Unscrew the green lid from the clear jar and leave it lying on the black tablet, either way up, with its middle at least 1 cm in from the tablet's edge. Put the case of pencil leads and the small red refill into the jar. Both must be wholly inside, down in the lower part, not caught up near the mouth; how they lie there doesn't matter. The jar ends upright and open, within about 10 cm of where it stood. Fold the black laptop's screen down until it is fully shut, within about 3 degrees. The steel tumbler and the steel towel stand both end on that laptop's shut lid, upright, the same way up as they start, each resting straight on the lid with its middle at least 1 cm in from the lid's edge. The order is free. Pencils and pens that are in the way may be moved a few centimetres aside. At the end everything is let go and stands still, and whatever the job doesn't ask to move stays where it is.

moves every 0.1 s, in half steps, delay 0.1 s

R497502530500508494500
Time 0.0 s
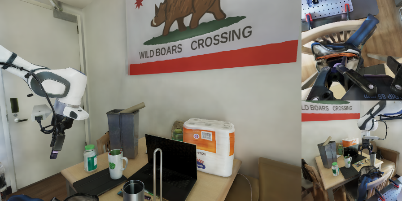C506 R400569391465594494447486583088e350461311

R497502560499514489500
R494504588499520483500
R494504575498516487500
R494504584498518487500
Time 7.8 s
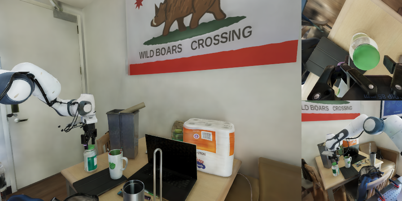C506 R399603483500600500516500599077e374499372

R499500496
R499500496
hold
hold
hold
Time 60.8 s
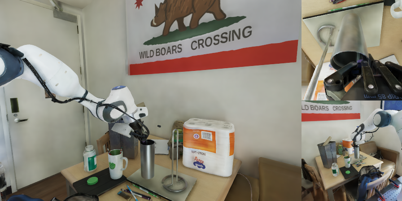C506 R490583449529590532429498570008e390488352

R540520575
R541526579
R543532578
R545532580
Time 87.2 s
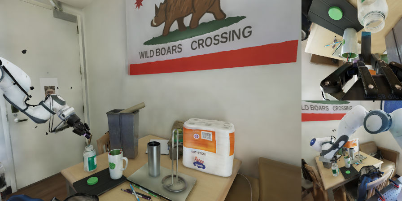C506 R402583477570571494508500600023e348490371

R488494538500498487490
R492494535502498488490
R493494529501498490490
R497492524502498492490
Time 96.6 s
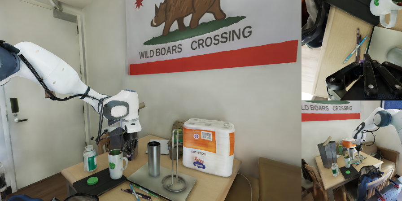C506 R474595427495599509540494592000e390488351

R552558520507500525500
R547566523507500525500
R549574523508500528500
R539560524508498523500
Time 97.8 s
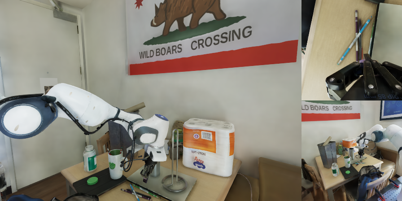C506 R491623424476596512546500589000e412521355

R497536522507496512500
R496530522507496511500
R496528522507498511500
R492524519507498511500
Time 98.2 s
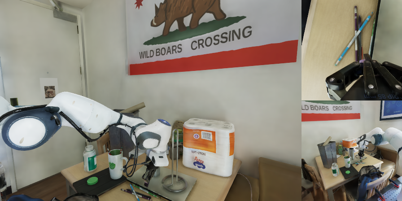C506 R493628425474596512545501589000e414528355

R492524519507498511500
R490524518507498511500
R490518518507498511500
R488512517507498511500
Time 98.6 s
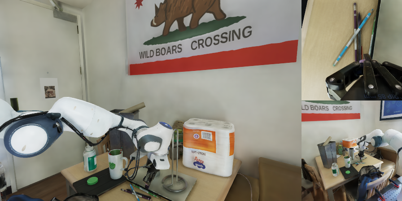C506 R493631425473596513546501589000e414532355

R487506517506498508500
R487504517506498508500
R484502518506498508500
R484502518506498508500
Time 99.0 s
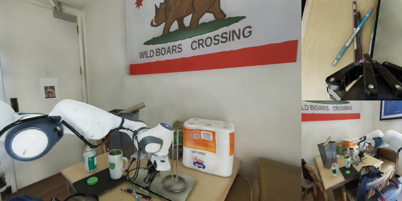C506 R494632425473595513546501589000e415534354

R489502515507496506500
R497500511505496504500
R500498506
R503496503
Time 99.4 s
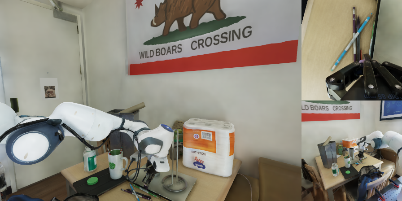C506 R491632427469594515545500589000e415537355

R502496501
hold
hold
hold
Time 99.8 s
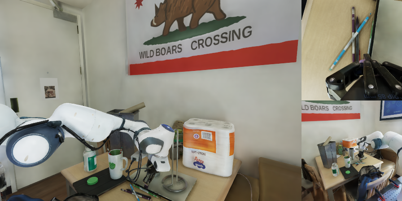C506 R492632427469594516544499590000e415538354

hold
R481508509
R466514517
R458520521
R461524519
R467522513
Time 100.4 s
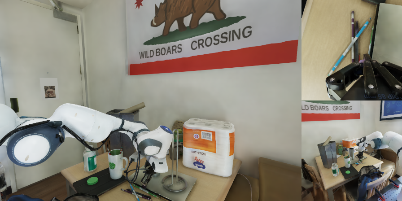C506 R488634429468593516544500590000e415538355

R474516509
R480512504
R485506500
R490506499
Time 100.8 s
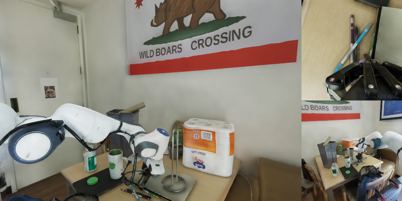C506 R485638432467593516543500590000e413537357

R494506498
R494508498
R496508499
R498510499
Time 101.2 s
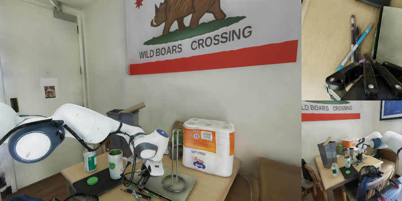C506 R484639431467593516543500590000e413537357

R498510499
R499508502
R499506502
R499506502
R499506502
R499506502
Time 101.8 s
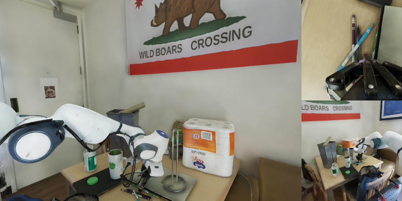C506 R484640431467593516544500590000e413537357

R498504499
hold
R492500491
R489500482
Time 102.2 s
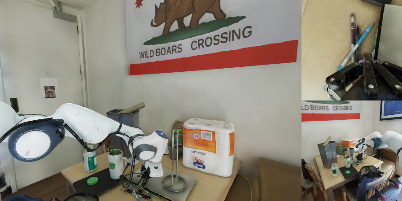C506 R484641431469594516544500590000e413535357

R483500472
R480498463
R480498463
R485498468
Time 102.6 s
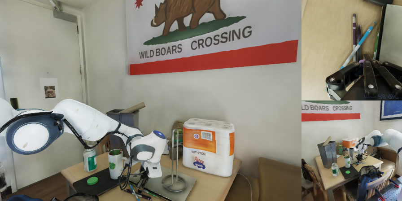C506 R483641430470594517545498589000e412531357

R490498476
R495498482
R498480485
R500460485
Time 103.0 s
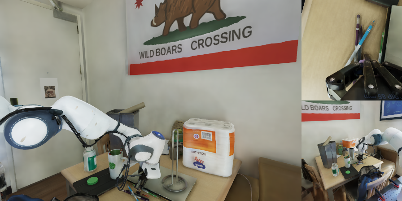C506 R482641428470594516545499589000e412527357

R522452482498498501514
R542450477498498501510
R557462471497498503507
R563474471
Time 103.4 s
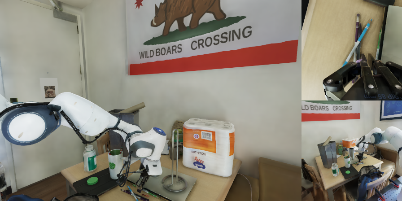C506 R485635426471594516545499589010e412525356

R564488473
R549504483
R544512486
R539512489498494501500
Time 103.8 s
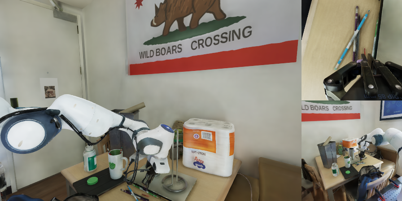C506 R492631423470594517546499589009e415530353

R537508488496494501500
R536506486
R534506483e509622484
R532508483e507606483
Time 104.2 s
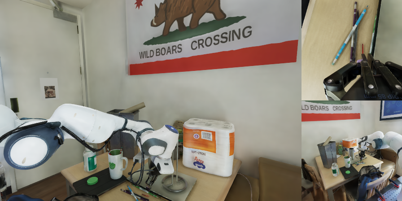C506 R496631423469593517544498590009e417539352

R529508481
R522506484497502497500
R515504484
R510502482
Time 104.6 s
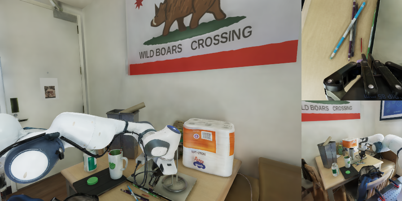C506 R499632422471594517543497590009e417546351

R505502483
R503502482495502503500
R501502484495502503500
R501502484495502503500
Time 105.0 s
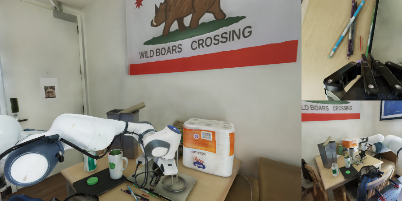C506 R500632422471594517543497590009e417548351

R505498489
R513488498
R517476507
R517470512502500494500
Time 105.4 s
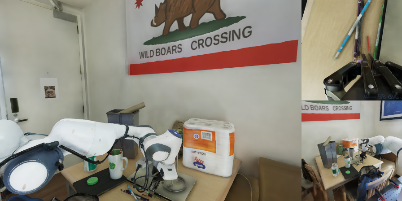C506 R498636419468594515544500590009e418551350

R511472512
R506484508
R501496504
hold
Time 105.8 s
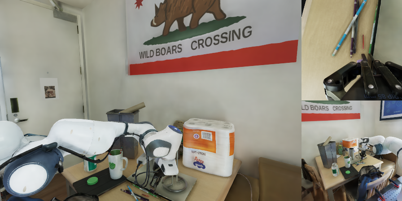C506 R500632420471594516544498590009e418552350

R498504499
R498504499
hold
hold
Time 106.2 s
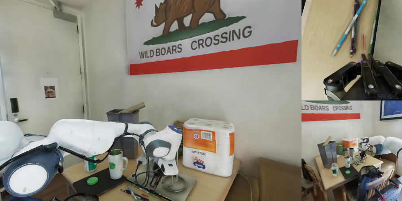C506 R500632420471594516544498590009e418552350

hold
hold
hold
hold
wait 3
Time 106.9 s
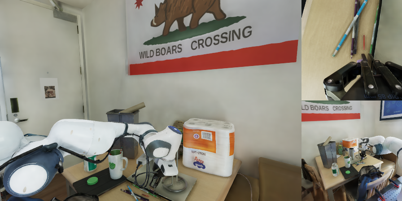C506 R500632420470594516544499590009e418552350

R502498501
R486504511
R476510516
R476510516e495412515
R476506511e496416513
R469502507
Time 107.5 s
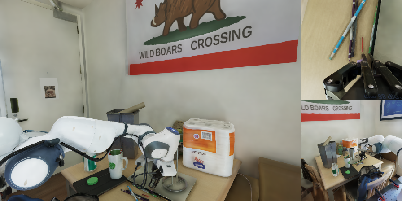C506 R498635422472595516544498590009e417548351

R467500505499500504500
R470504503
R474506505
R482510503
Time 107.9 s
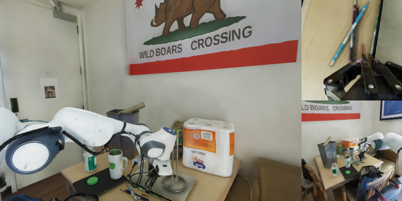C506 R494636424471595514544500590009e416540353

R491512502
R498510499
R502510499
R504510501
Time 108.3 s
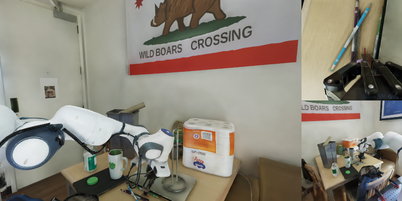C506 R492638424470594513544501590009e416538354

R506510502
R508508502
R507508504
R507506504
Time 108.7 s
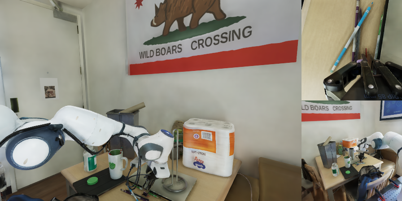C506 R491639424470594513544502590009e416539354

R509506505
R509506505
R509506505
R507506504
R508506502
R506504502
R504502501
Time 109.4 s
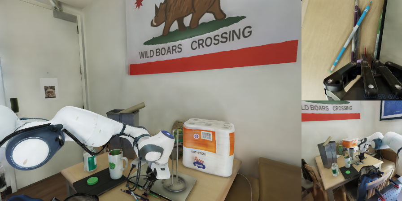C506 R492639424470594515545500589009e416539354

R503500503
R503500505
R503500505
hold
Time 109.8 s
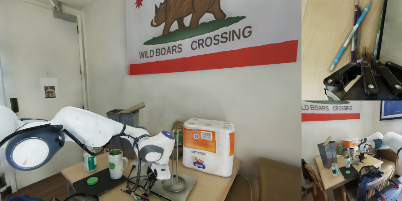C506 R492639424470594515544500590009e416539354

hold
hold
hold
hold
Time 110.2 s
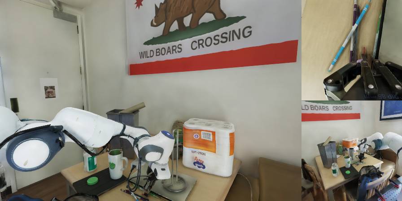C506 R493640424470594515544499590009e416540354

R497500495
R496500493
R495504494
R495508494
R495510496
R497510497
R499506498
R499506498
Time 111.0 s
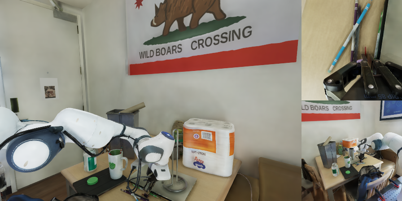C506 R492640424470594515544500590009e416540354

R499506498
R499506498
R499506498
R499506498
R499506498501500502490
R499506498501500502490
R499506498501500502493
R498506499
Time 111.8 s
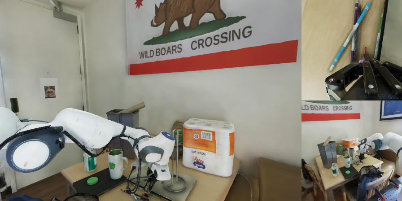C506 R492641424470594515544500590002e416540354

R498506499
R498506499
R498506499
R498506499
R498506499
R498506499
R498470499
R498434499
R490386499498496491498
R482344499497494482498
R473364494496494484498
